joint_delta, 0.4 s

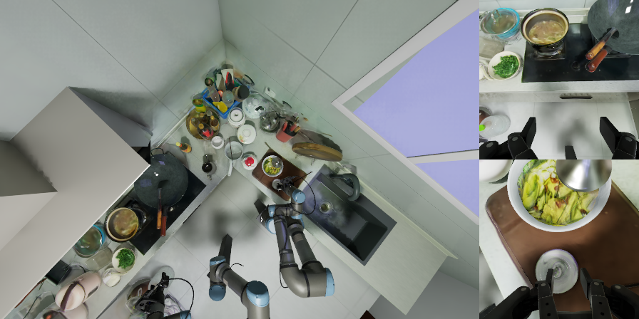R joints -135 -64 -152 -41 97 -17, 132 -575 74, 26 -10 -96, -45 -89 -3, 42. L joints -46 -53 -110 -85 73 40, 370 358 413, 48 2 -88, 0 -100 -2, 87. Camera 418 -394 1453, 7 -7 -100, -74 -67 0

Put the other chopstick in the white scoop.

R434437560463466739501 L500500500500500500501
